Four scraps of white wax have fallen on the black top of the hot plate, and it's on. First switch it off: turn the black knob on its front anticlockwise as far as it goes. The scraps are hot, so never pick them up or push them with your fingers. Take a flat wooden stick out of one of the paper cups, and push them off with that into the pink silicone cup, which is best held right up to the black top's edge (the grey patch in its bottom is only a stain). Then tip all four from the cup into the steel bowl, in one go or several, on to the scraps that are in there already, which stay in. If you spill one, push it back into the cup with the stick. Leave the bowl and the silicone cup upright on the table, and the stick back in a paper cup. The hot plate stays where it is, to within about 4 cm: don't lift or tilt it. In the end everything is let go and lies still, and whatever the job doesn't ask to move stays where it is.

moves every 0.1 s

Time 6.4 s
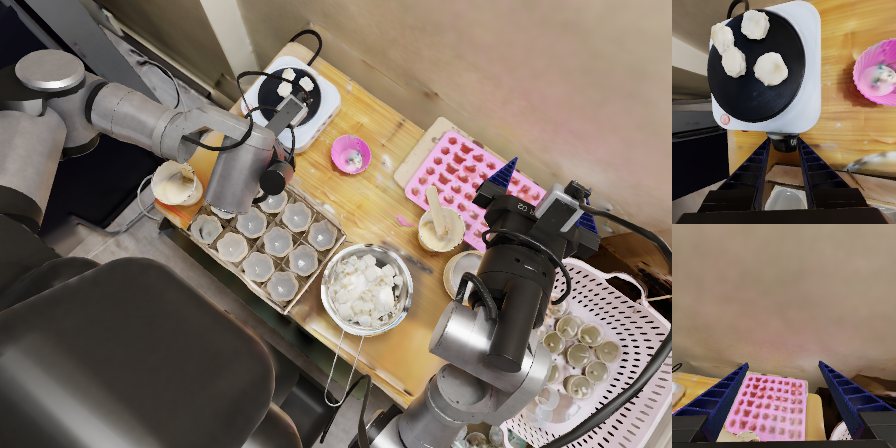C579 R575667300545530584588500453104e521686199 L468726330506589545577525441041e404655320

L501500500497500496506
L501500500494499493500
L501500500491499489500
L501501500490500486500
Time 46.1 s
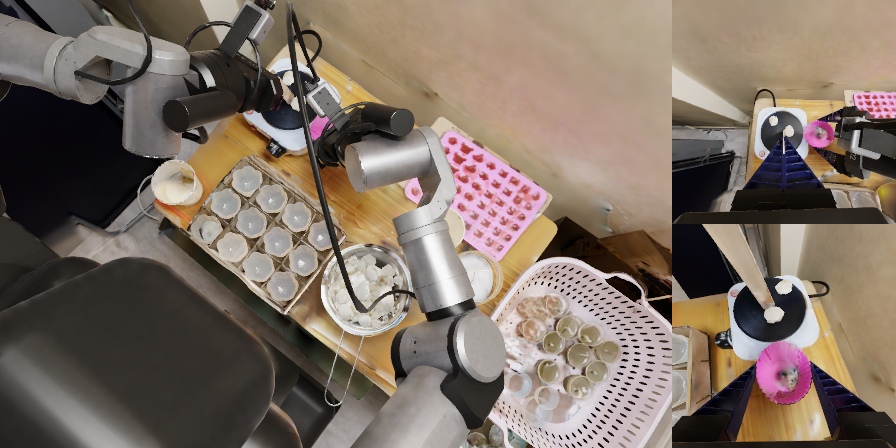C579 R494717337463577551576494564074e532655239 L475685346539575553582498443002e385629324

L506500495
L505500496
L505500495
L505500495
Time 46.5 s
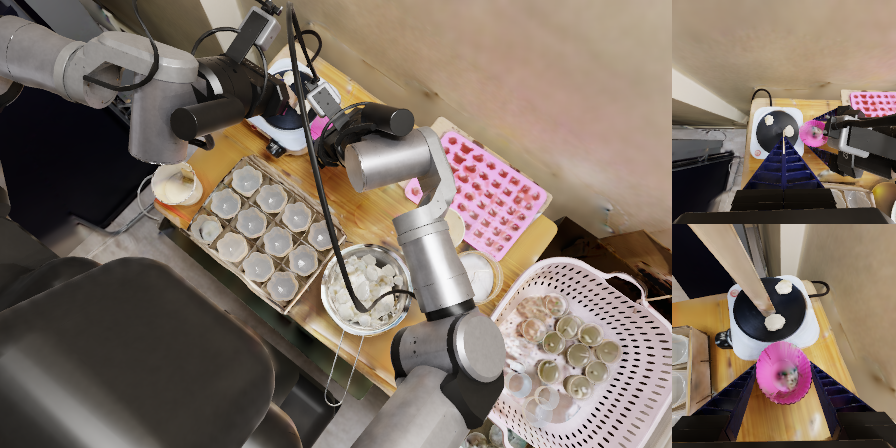C579 R494717337463577551576494564074e532655239 L477685344539575553582498443002e388630325

L504500497
hold
hold
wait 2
L501500499
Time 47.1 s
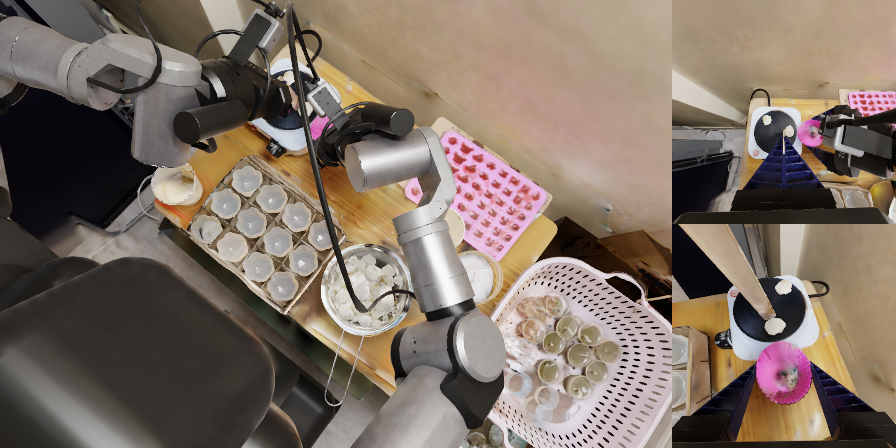C579 R494717337463577551577494564074e532655239 L478685344539575553582498442002e389631325

L503500498
L505501496498500497499
L505501496496500494499
L503501496496500493499
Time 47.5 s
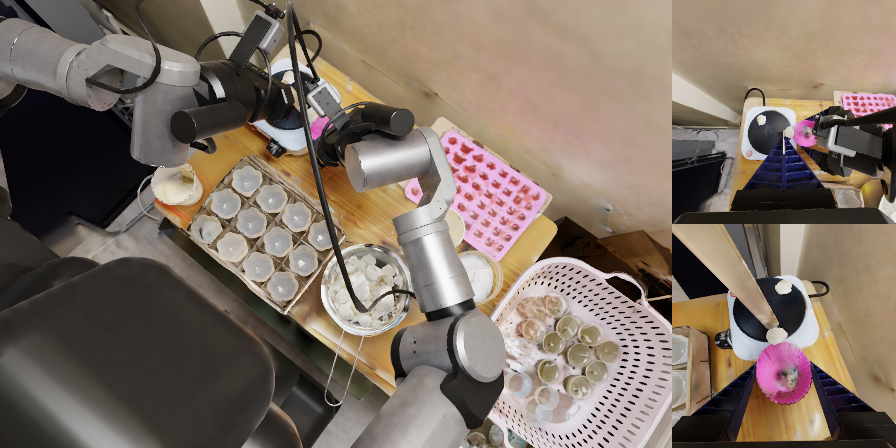C579 R494717337463577551577494564074e532655239 L480685342542575551582493443002e388631325

L503501495496500493499
L505502493493500490499
L506502492490500486499
L504493497497505496499
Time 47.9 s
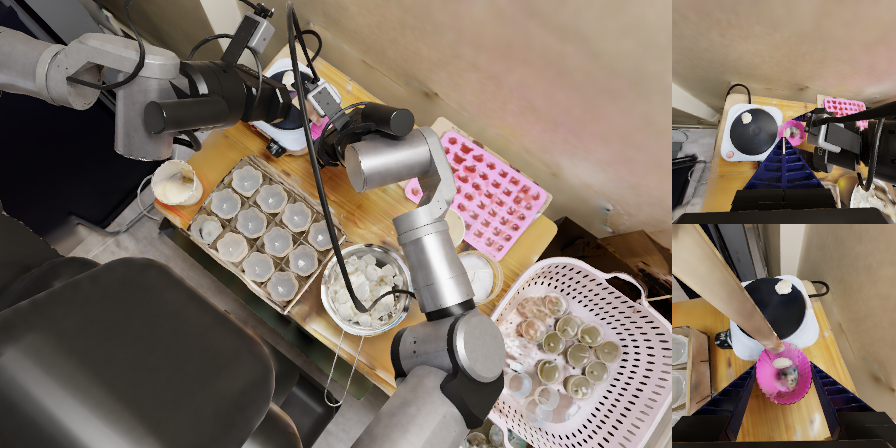C579 R494717337463577551577494564074e532655239 L482685340554572544579474444002e380631322

L502483503506511507499
L495483517506508505499
Re503495500 L484492528503503503499
Re504495500 L483497526502501502499
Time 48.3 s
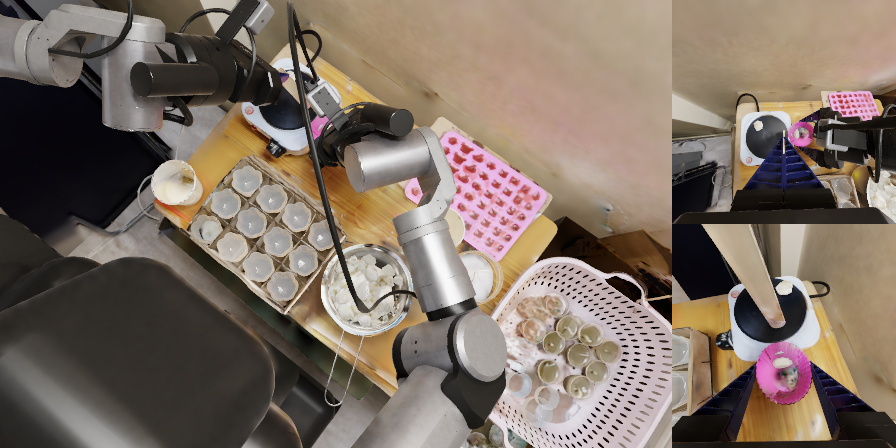C579 R494717337463577551577494564074e532654239 L479681346553573542573485434002e377624321

L484497525502502501499
L481498528502503502499
L483498527502501502499e489494493
L483497526502501502499e491495494
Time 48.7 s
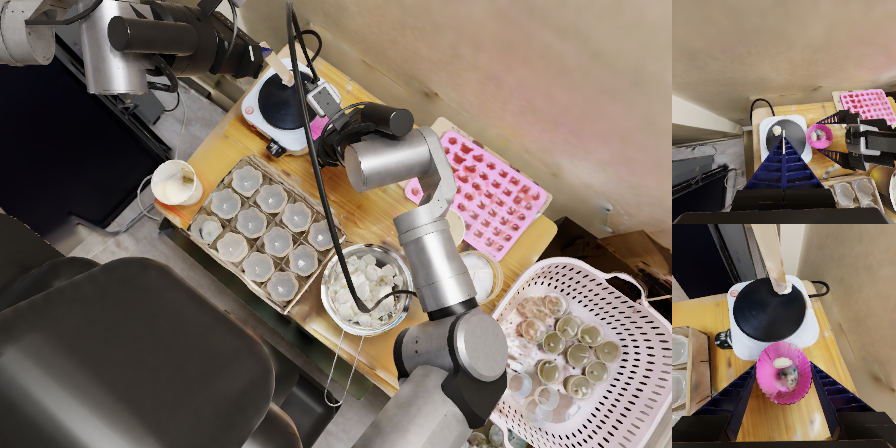C579 R494717337463577551577494564074e533654239 L472680356553574542571489430002e371620318

L482497528501502502499
L483497526502501502499
L494504511504504503499
L504511498505508506499
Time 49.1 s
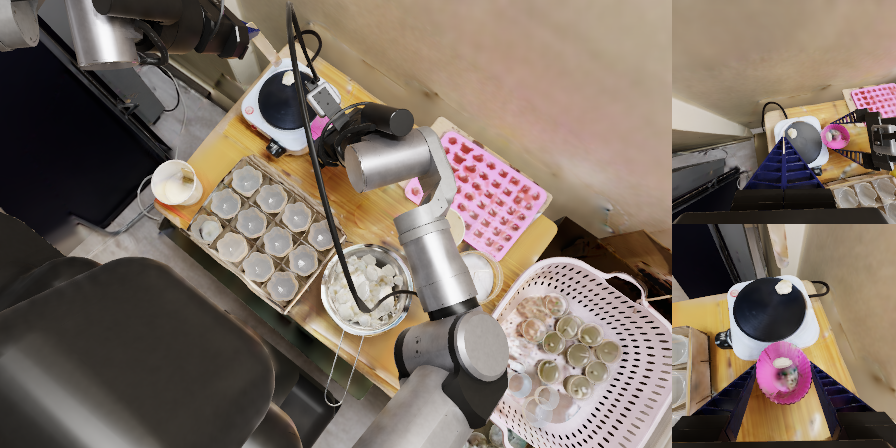C579 R494717337463577551577494564074e533654239 L467681363552574542567496426002e369618317

L505513495503505504499
L503509497
R500500501 L506506490
R501500501501500499500 L511503483
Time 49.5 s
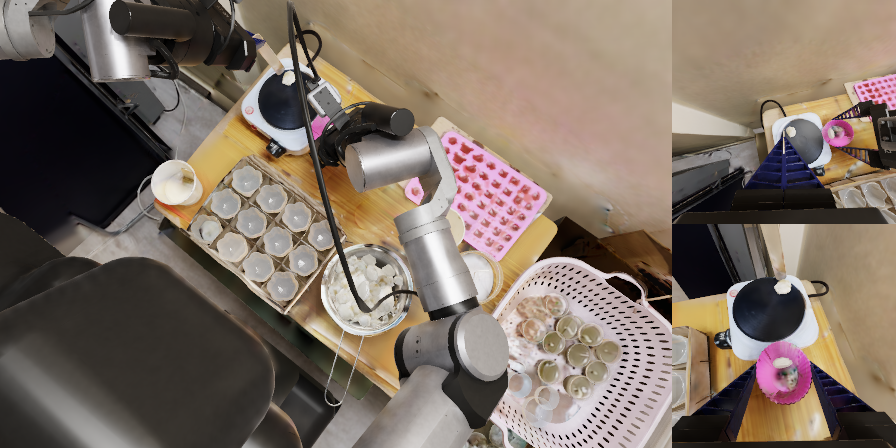C579 R494717338463577552577494564074e533653239 L470684361551575543565499424002e372621318

R501500502 L514500480
R501500502 L514500481
R502500503501500499500 L513501482
R501499503 L511501484
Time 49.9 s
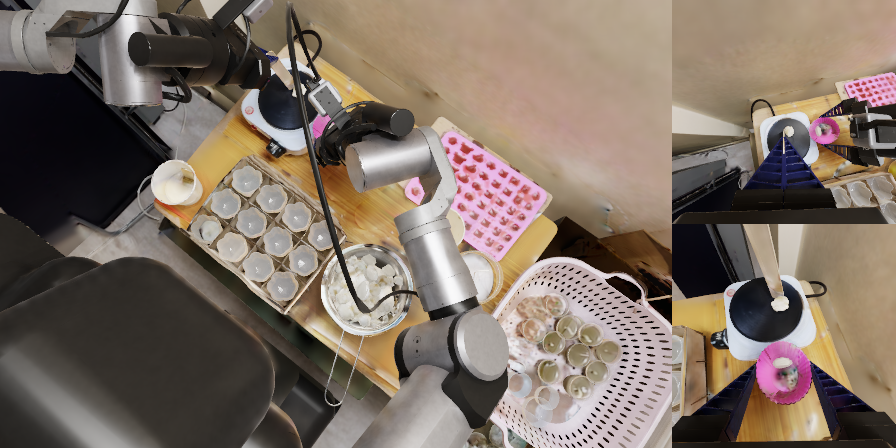C579 R495717338464577552577492564074e533653239 L475684353551575543565499424002e375625320

L509500487
Re502495501 L505500493
Re503495501 L504500494
R502501500 L504500494
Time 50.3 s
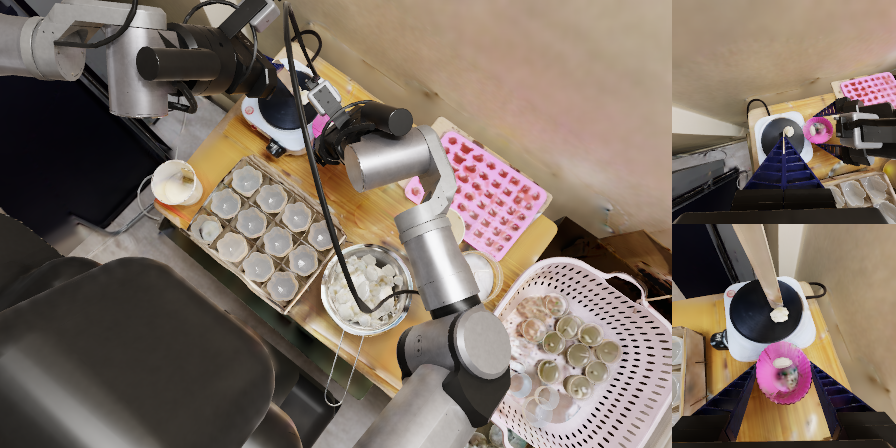C579 R495717339464577553576492564074e533652240 L477684350551575543565499424002e377627321

L505500492
L504500493
L505500493
L505500494
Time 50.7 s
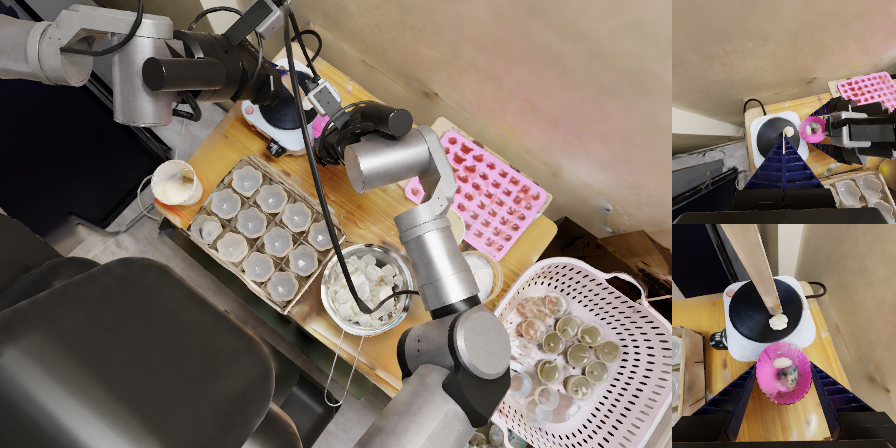C579 R495717338464577553576492564074e533652239 L479684348551575543565499424002e379628322

L503500496
L501500498
hold
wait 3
L501500499
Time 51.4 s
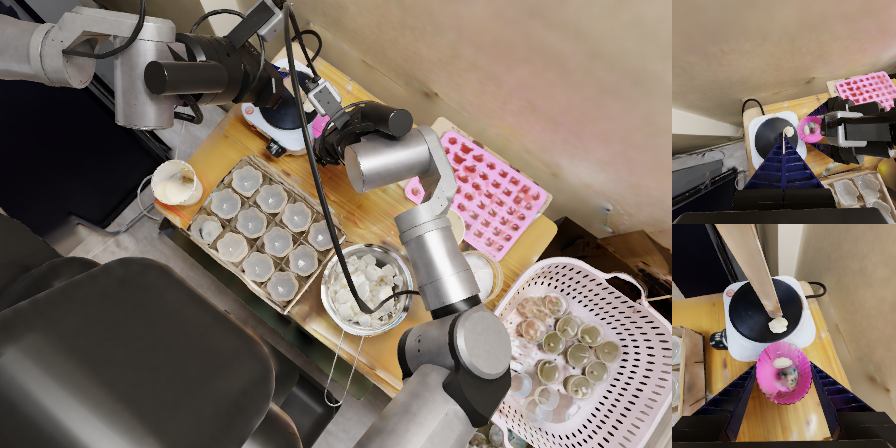C579 R495717338464577553577492564074e533652239 L479684347551575542565499424002e379628322

L502500498
L503501495497500498499
L504501493495500496499
L503501495494500495499
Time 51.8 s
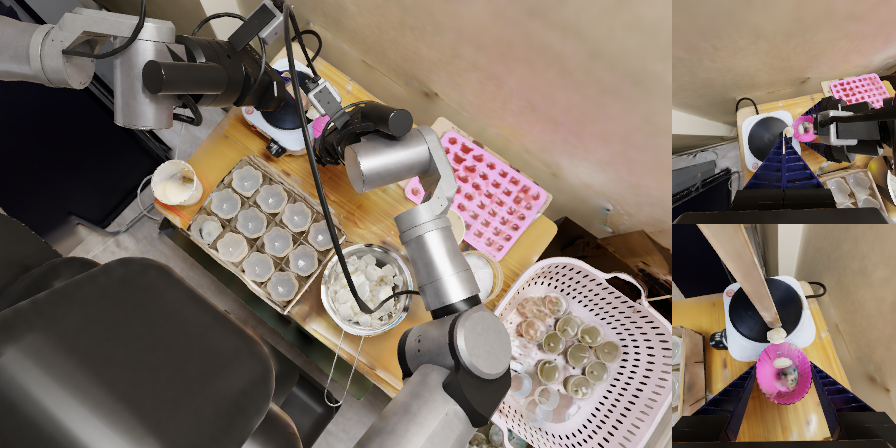C579 R495717338464577553577492564074e533652239 L481685344555575538564492424002e379629322

L503501495493500494499
L503502496490499492499
L505503496487499489499
L499494503492499493499
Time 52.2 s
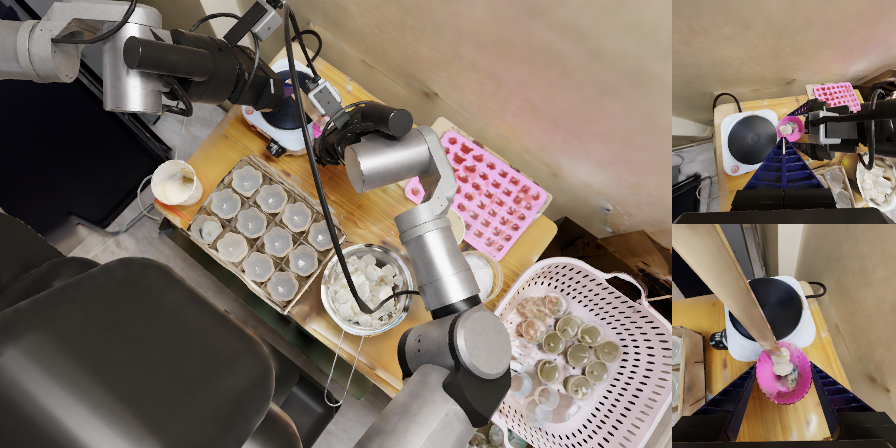C579 R495717338464577553577492564074e533652239 L483685342564572527562473426002e374627319

L492485508
L484485515502497501499
L478491518503495502499
L478496514502495502499
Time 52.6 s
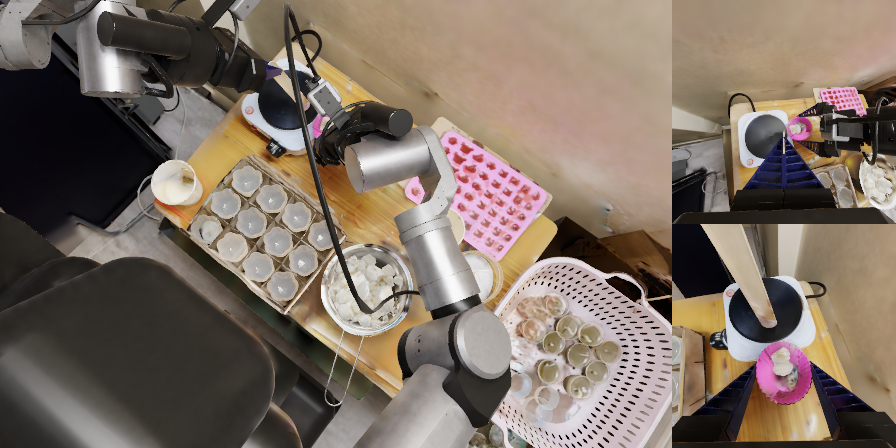C579 R495717338464577553577492564074e533652239 L477681347562573531565475429002e370621317

L488498507501497501499
L491499506501497501499
L489498507501497501499
L489497508
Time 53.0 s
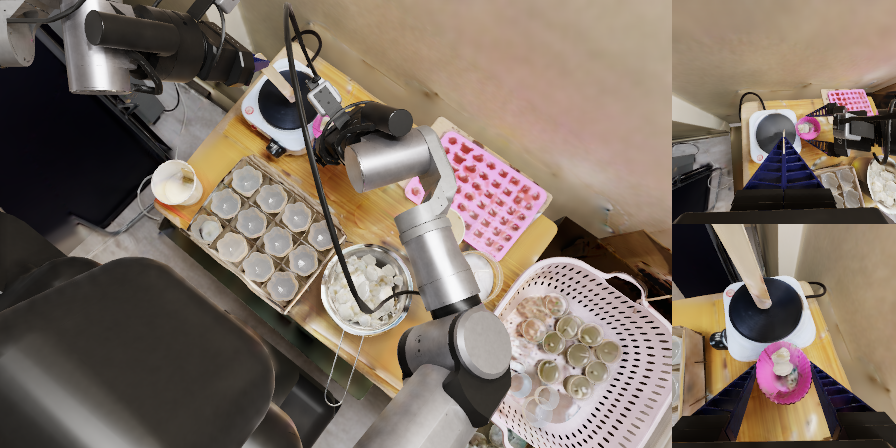C579 R495717338464577553577492564074e533652239 L471681350559573535569477431002e367617315

L492498506501498500499
L493498506e497499498
L494498504501499501499
L494498504501498501499
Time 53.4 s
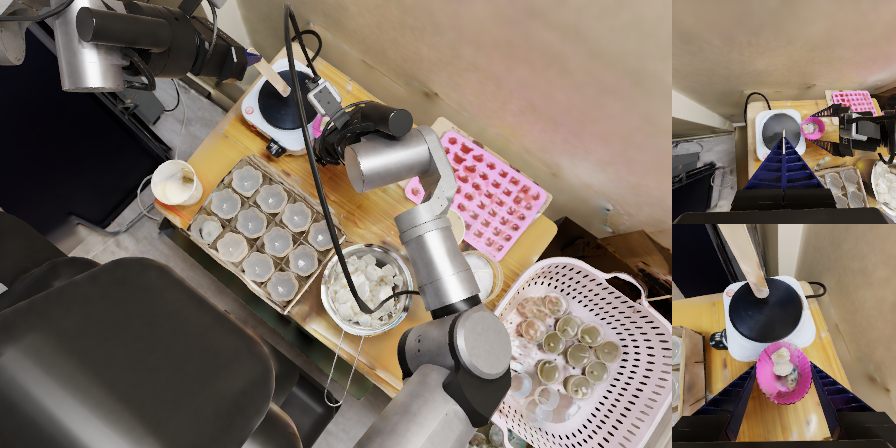C579 R495717338464577553577492564074e533652239 L468680352557573537571479433002e365615314

L494498504
L494499504500499501499
Re502495501 L497499503
Re502495501 L499499503
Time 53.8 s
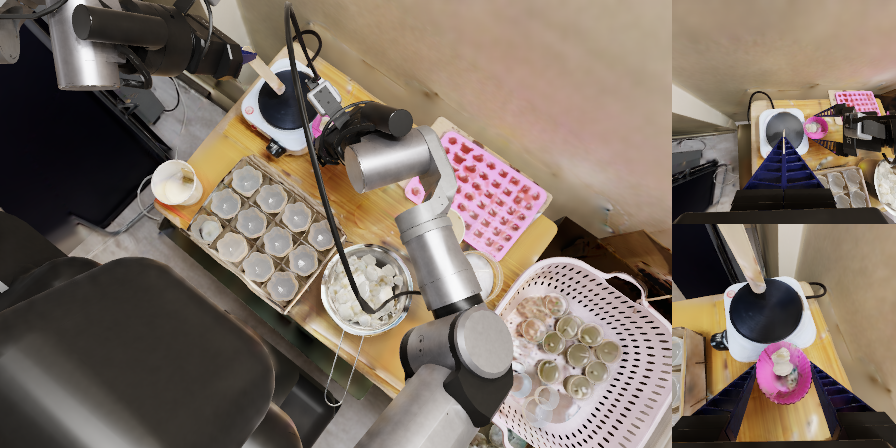C579 R495717339464577553577492564074e534651240 L466680353556574538572479434002e365614313

L500498502
hold
hold
hold
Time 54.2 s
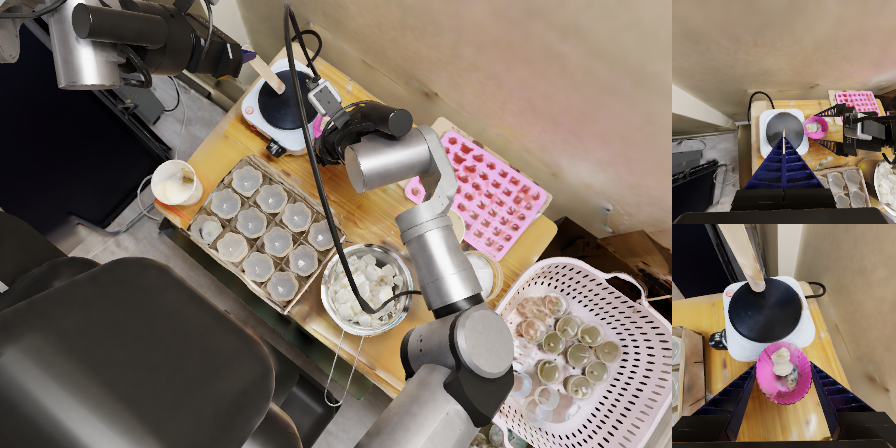C579 R495717338464577553577492564074e534651240 L466680353556574538572479434002e365614313

hold
hold
hold
R501497498503499503500
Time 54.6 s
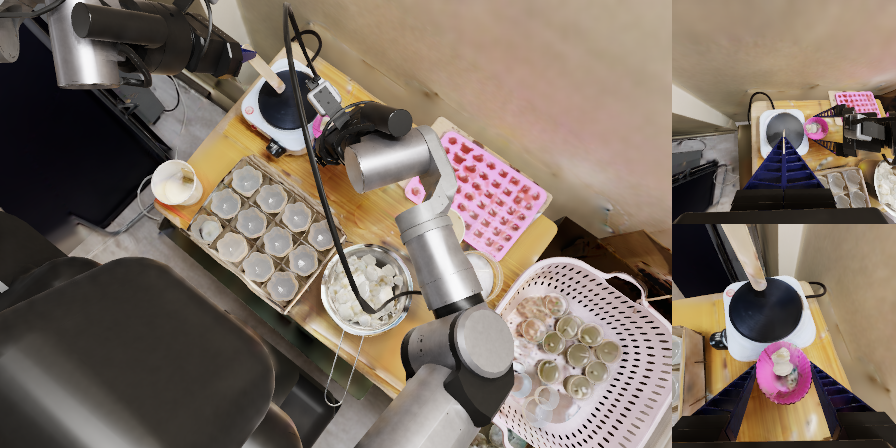C579 R495717338464577553576492564074e534651240 L466679354556574538572479434002e365614313

R501494495505499506500
R503491490506499511500
R501487488509498514500
R505484477508500512500
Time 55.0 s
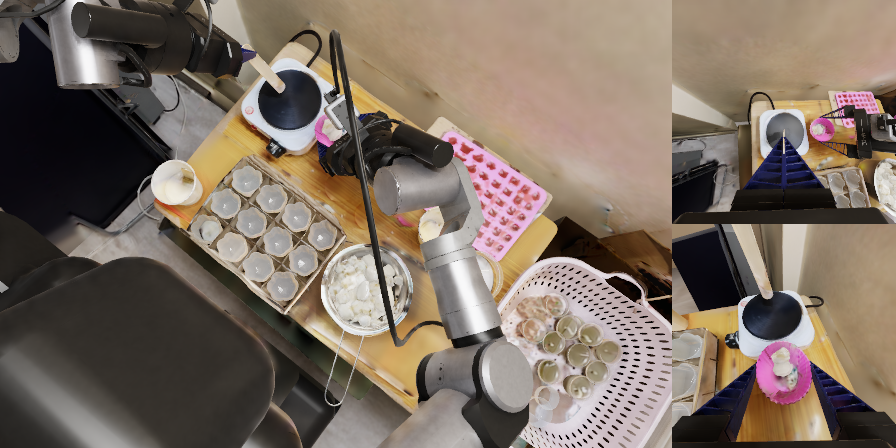C579 R497712334452564560576497565074e541656229 L466679354556574538572479434002e365614313

R503480467506499511500
R501479466504499506500
R501482468
R498483470
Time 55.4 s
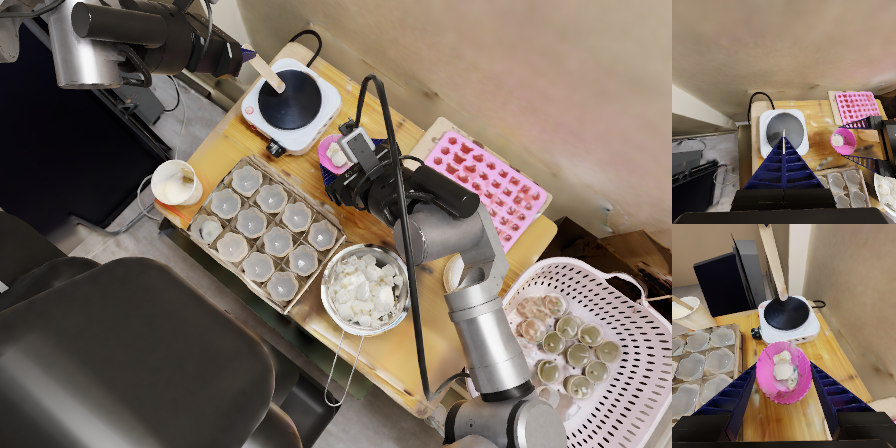C579 R498705322447558562576500565074e549657215 L466679354556574538572479434002e365614313

R500485470500498500500
R501486468e509498471
R501486469e508499471
R501489468499501502500
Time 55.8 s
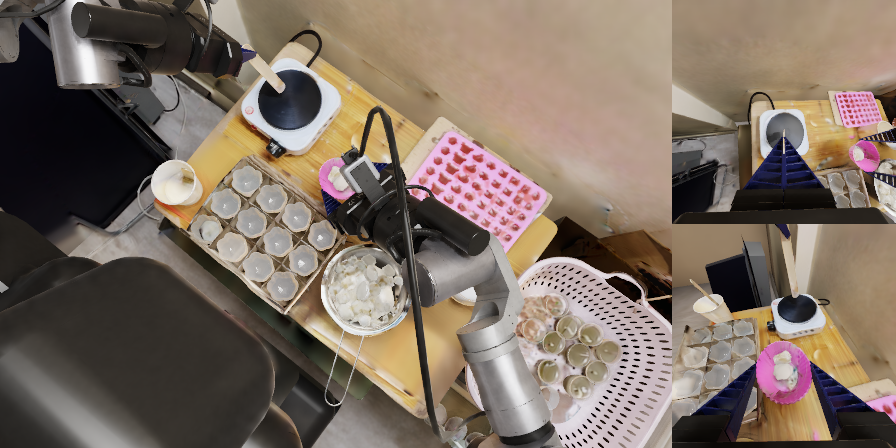C579 R499699309446558561575500566074e553655203 L466679354556574538572479434002e365614313

R502491466
R502493466498501502500
R502495467497502503500
R502497466497502503500
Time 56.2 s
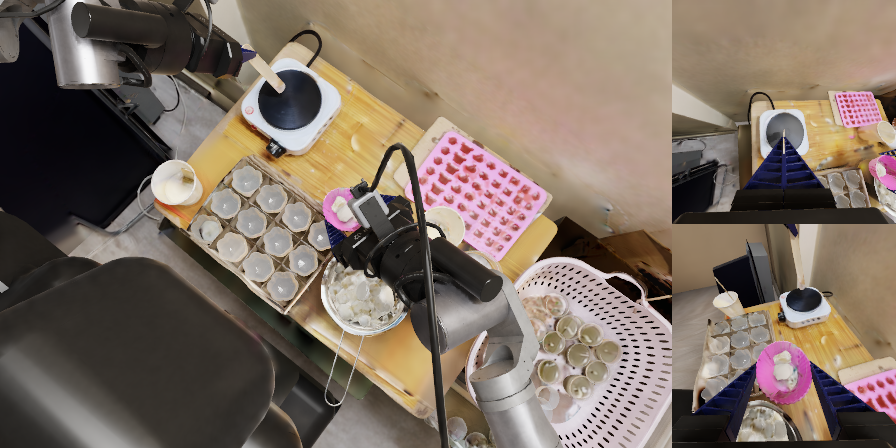C579 R501696293446558561577506563074e557651188 L466679354556574538572479434002e365614313

R502499466497502502500
R502499469497502502500
R502499472497502503500
R502500477497502502500
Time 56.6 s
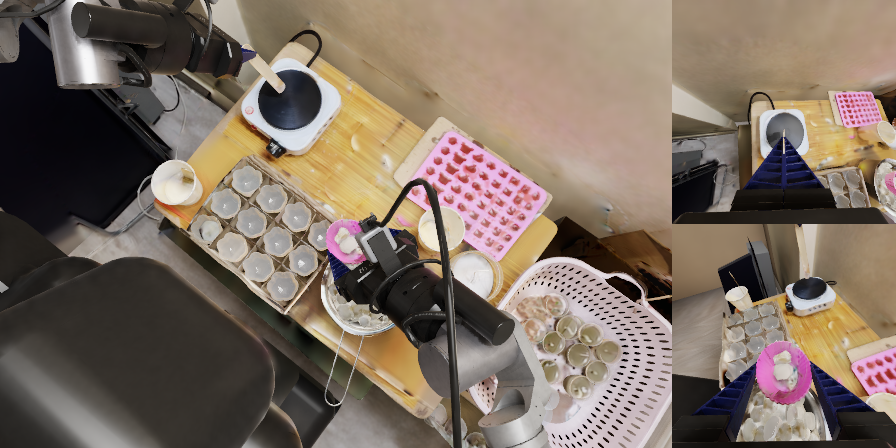C579 R502696280446559560579511560074e557645177 L466679354556574538572479434002e365614313

R501500481498502502500
R500500485
R501501488499501501500
R501500490
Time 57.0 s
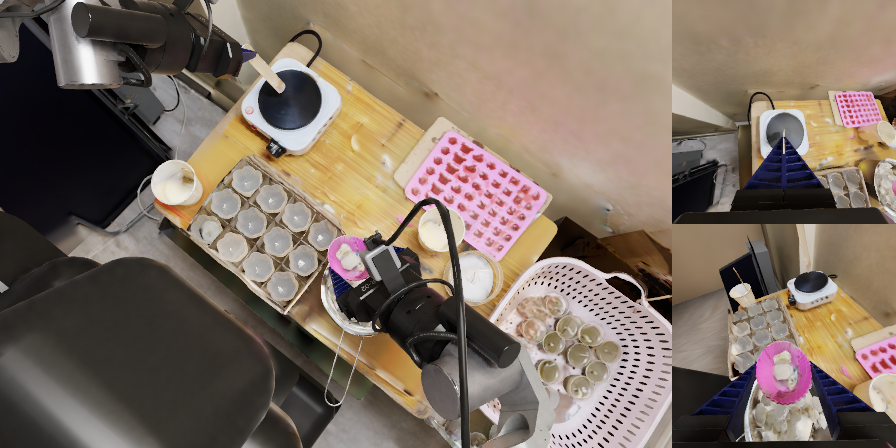C579 R503697274446560560580514558074e557642171 L466679354556574538572479434002e365614313

R500499492
R500499493499500501500
R500499493
R501500493499501500500
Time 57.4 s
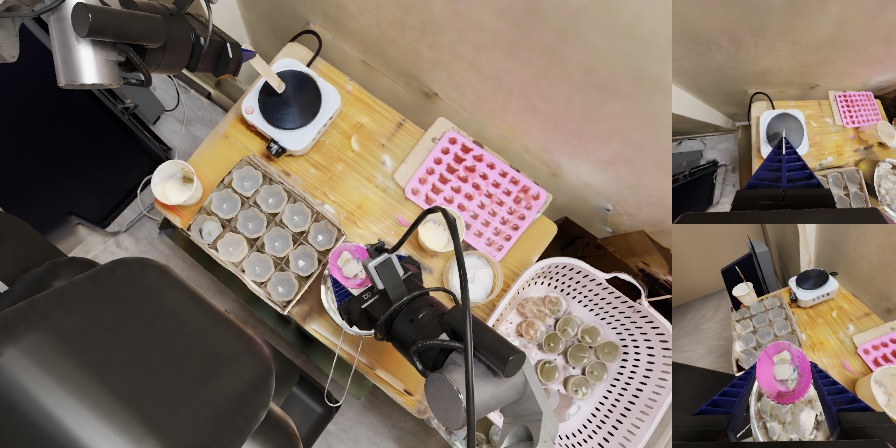C579 R503696271446560559580516557074e557640168 L466679354556574538572479434002e365614313

R500500494
R500500497e498503496
Re498505498
hold
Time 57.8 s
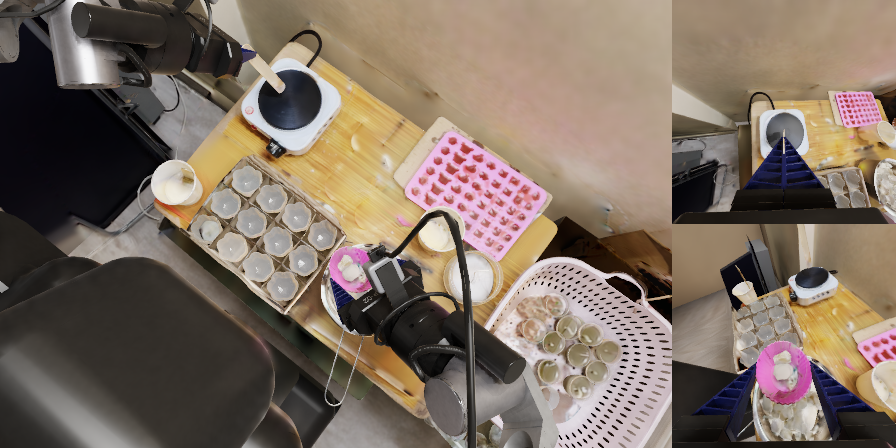C579 R503696270446560559581516557074e556640167 L466679354556574538572479434002e365614313

hold
hold
R499500500489512512500
R499500500478524524500
R501500501476527527500
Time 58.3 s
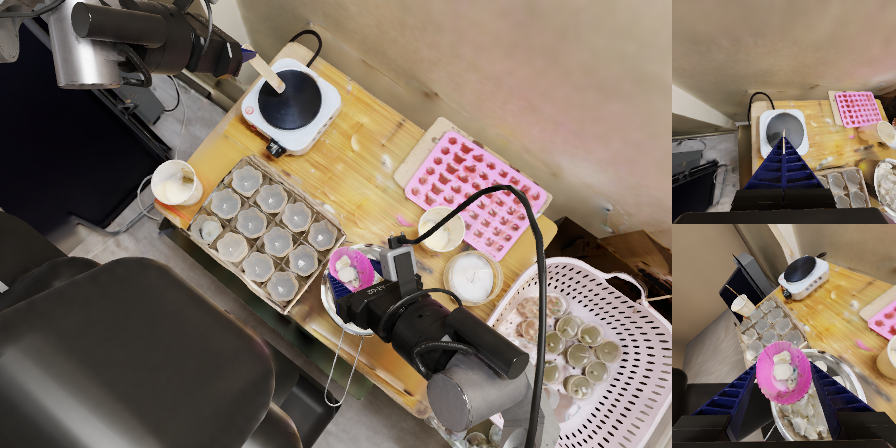C579 R502696270446560559584545531074e556640168 L466679354556574538572479434002e365614313

R502501500476527527500
R502501500475528527500
R502501501475528527500
R502501501476527527500e498504499
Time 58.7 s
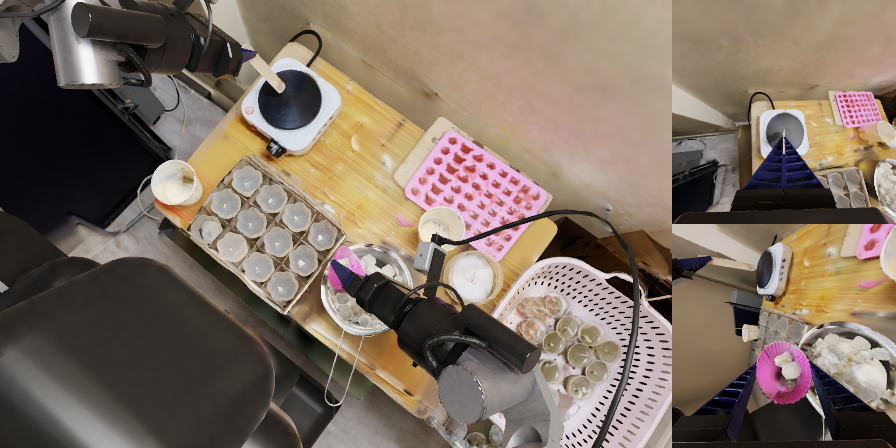C579 R502696270446560559558578475074e556640168 L466679354556574538572479434002e365614313

R502501501475527526500e498504498
R502500500475528527500
R501500500476528527500
R502502500476526525500
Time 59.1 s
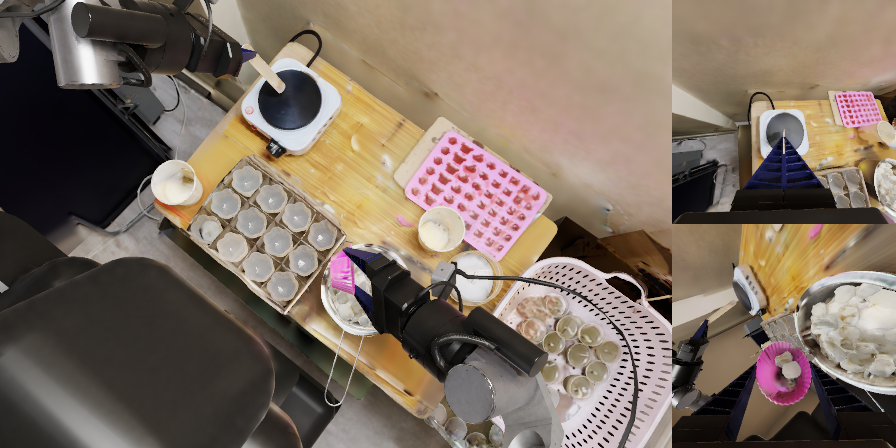C579 R503696270446560559505572431074e556640167 L466679354556574538572479434002e365614313

R501502500477525524500
R502501501481522521500
R501501499484518518500
R501500500488514514500
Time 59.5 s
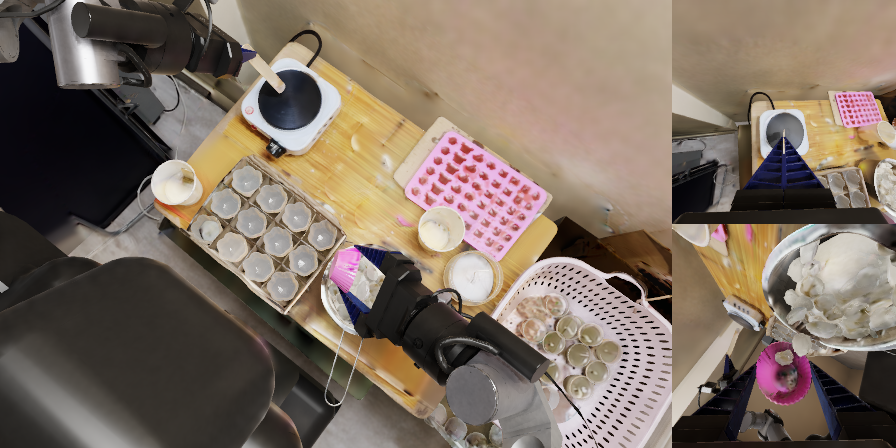C579 R503696270446560559463546419074e556638166 L466679354556574538572479434002e365614313

R501501500491511510500
R500501499495506505500
Re499504499
Re498505499
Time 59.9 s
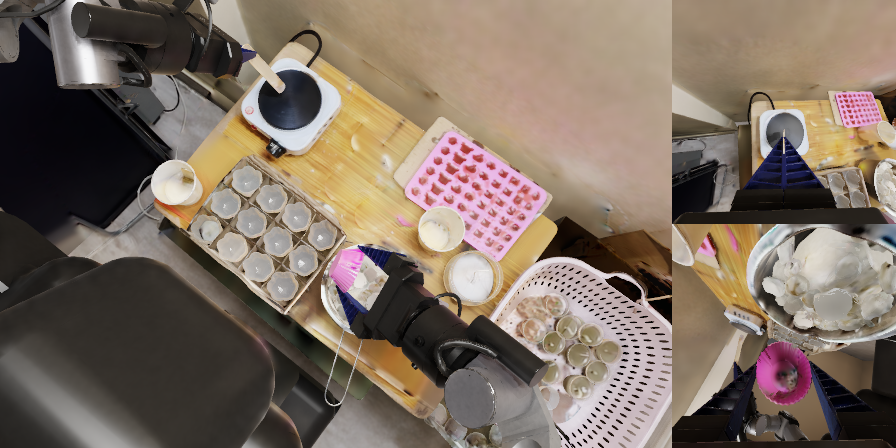C579 R503697270446560559455539420074e556637166 L466679354556574538572479434002e365614313

hold
hold
hold
R500493500504495496500
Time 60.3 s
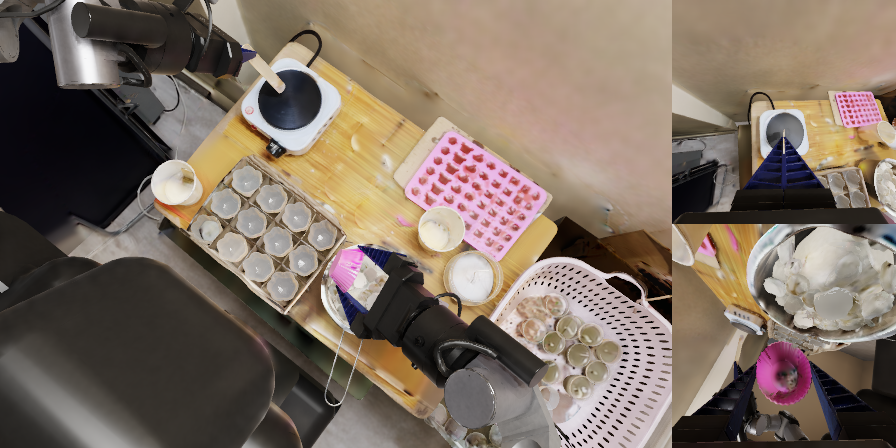C579 R503696270446560559456540419074e556638166 L466679354556574538572479434002e365614313

R500485501508490491500
R501489501518480480500
R501496501526471472500
R500499501527470471500
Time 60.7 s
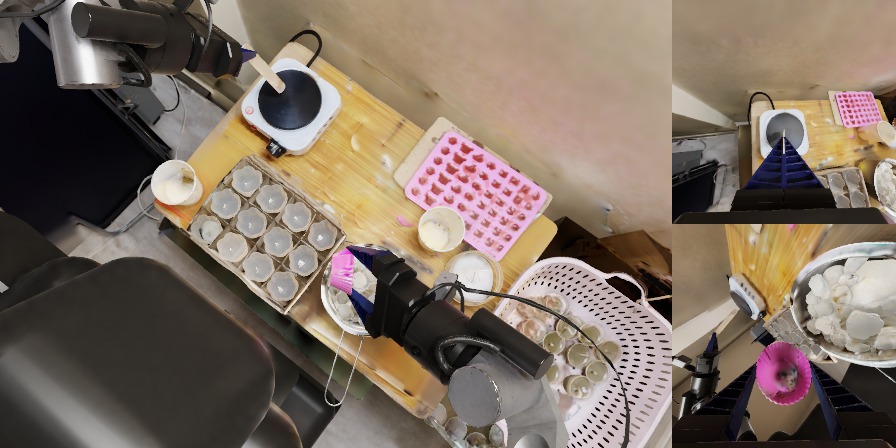C579 R503693270445560558502571429074e556639167 L466679354556574538572479434002e365614313

R502500502528470470500
R501500501528470470500
R500499500528470470500
R500499500527470470500
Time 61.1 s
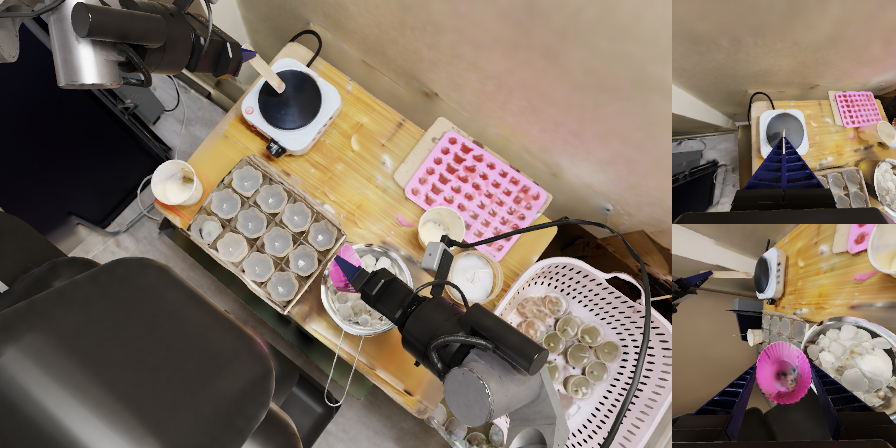C579 R503693270446560559561576479074e556642168 L466679354556574538572479434002e365614313

R500499500527469470500e496512500
R500500515520480478500e498520513
R500501531511491487500
R500501526506495492500
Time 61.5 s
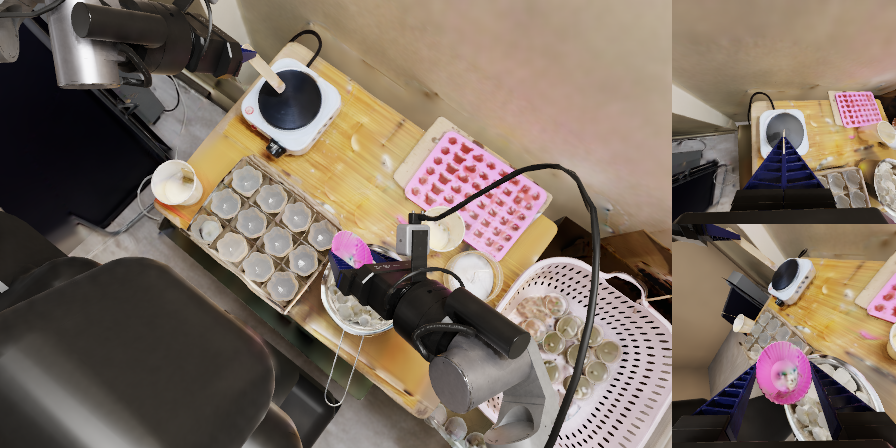C579 R503693277448560560582555515074e555648174 L466679354556574538572479434002e365614313

R501502526507495492500
R502504532509494490500
R501502526506496493500
R502503525506496493500
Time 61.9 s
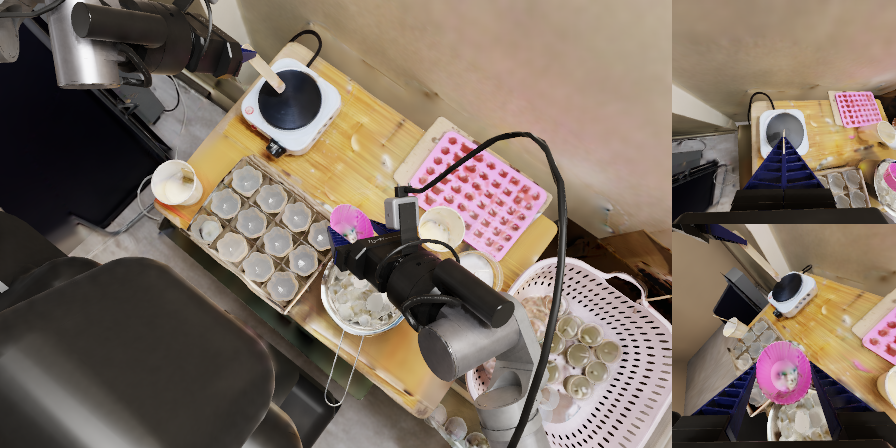C579 R503694287450560563586545526074e556652182 L466679354556574538572479434002e365614313

R502505532508494490500
R501504527506495492500
R502507526506497492500
R503512531507497491500
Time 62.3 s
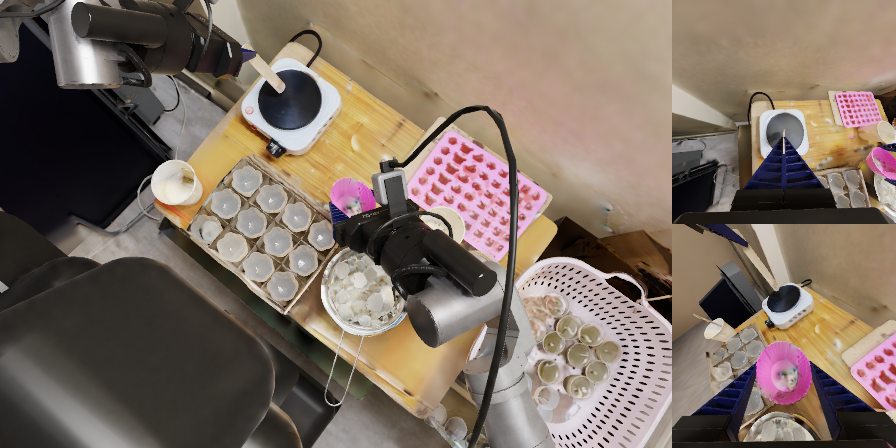C579 R503696299454560565589529536074e554656192 L466679354556574538572479434002e365614313

R500512532507497492500
R502516531507499492500
R501520529506501493500
R500522528505501494500
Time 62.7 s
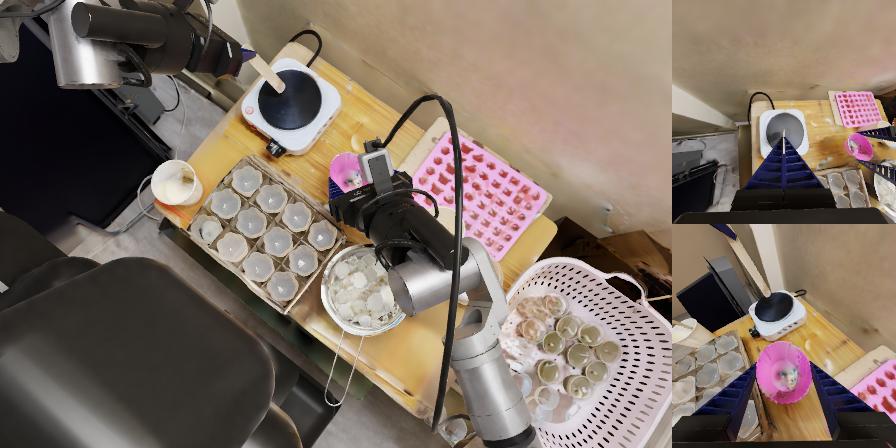C579 R503702312459558571590514541074e550661201 L466679354556574538572479434002e365614313

R500514518503501496500
R502517517502502496500e487514510
R502522524504502495500
R501525525504503496500
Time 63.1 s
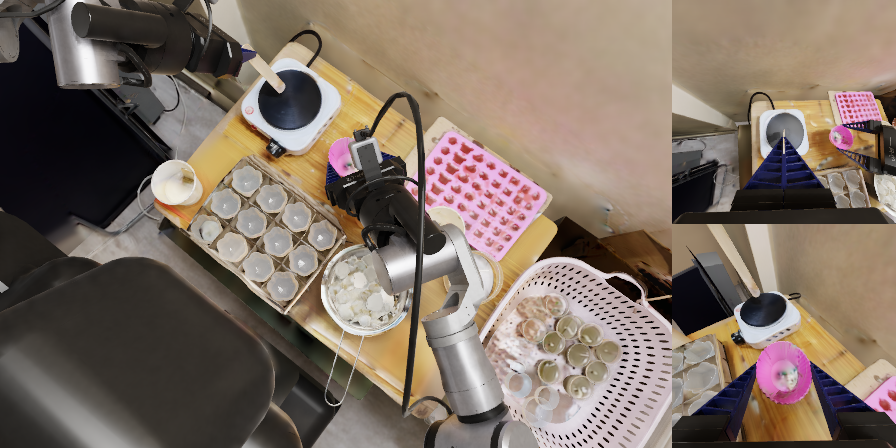C579 R503711323465556575592504540074e544667207 L466679354556574538572479434002e365614313

R502518515502502497500
R501518509
R503519509501501499500
R502519507
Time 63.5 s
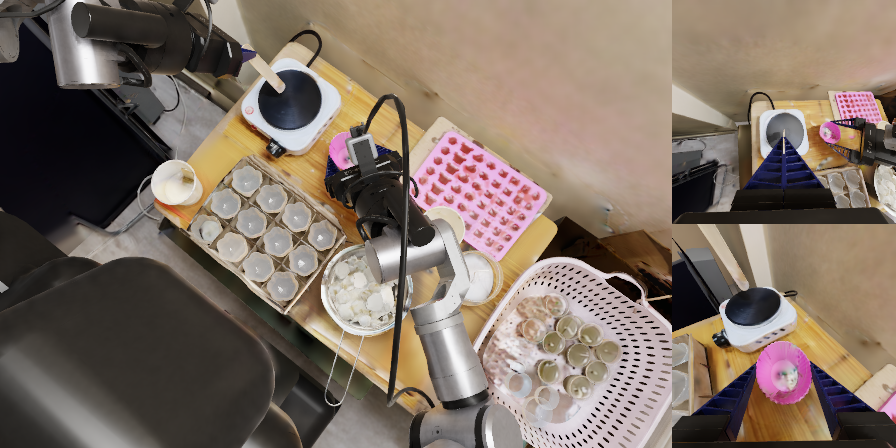C579 R503718328467555577592501539074e540670210 L466679354556574538572479434002e365614313

R502516506500501499500
R502513505
R502508503
R502507501
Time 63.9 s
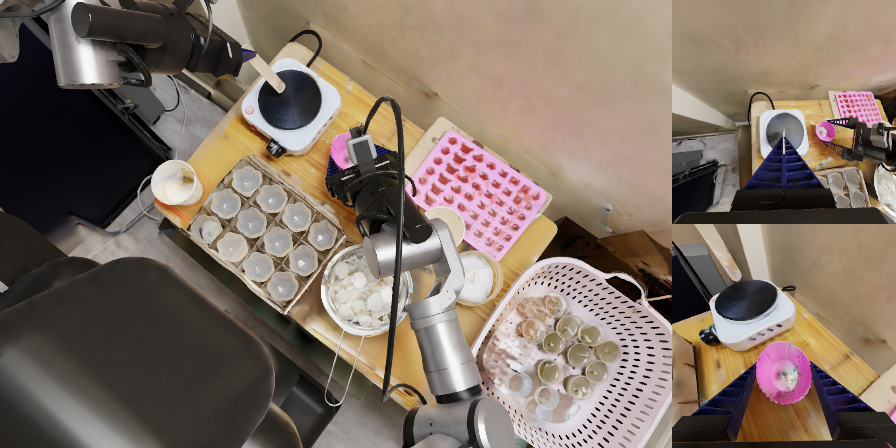C579 R504722329468555577592500538074e538671212 L466679354556574538572479434002e365614313

R501507501
R501508501
R501508501
R501509501
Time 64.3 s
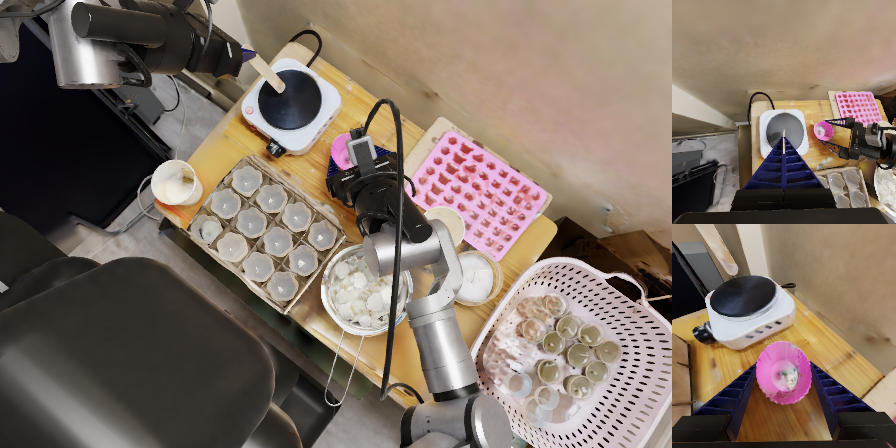C579 R504725330468555577592500538074e538672212 L466679354556574538572479434002e365614313

R501507500
R501504500
hold
hold
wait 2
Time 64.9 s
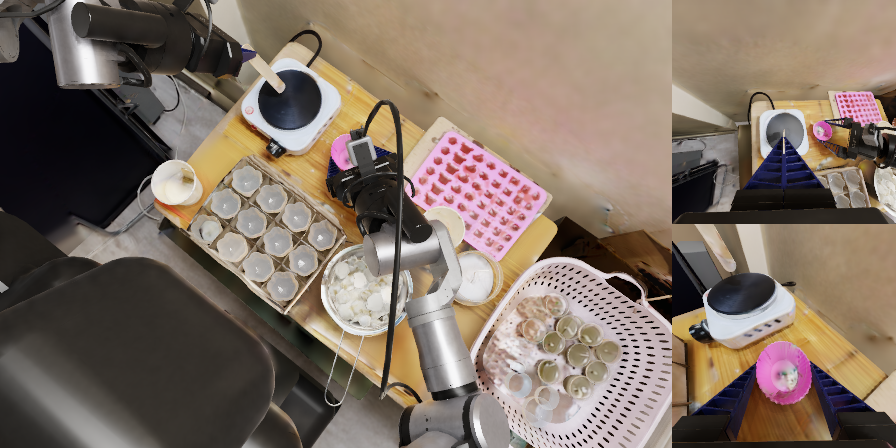C579 R504726330468555577593500538074e537672213 L466679354556574538572479434002e365614313

R501501500501500500527
R500501500501500500527
R500501499500500500516
hold
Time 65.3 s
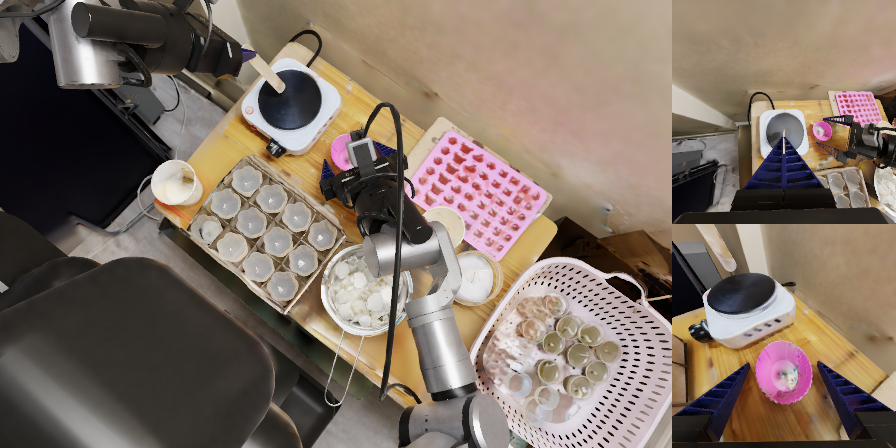C579 R504726330468554578593500538099e537672212 L466679354556574538572479434002e365614313

hold
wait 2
R503493494
R505486489
R507478485
